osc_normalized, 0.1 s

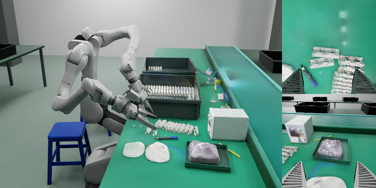R 472 -491 194, 86 7 -50, 9 -100 1, 119. L 422 -211 101, 42 -8 -90, 18 98 0, 119. Camera 534 -1766 818, -10 93 -34, 99 10 0

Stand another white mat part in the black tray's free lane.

[0.000, 0.000, 0.000, 0.000, 0.000, 0.000, -0.98, -0.003, -0.008, -0.028, 0.000, 0.000, 0.000, -1.00]
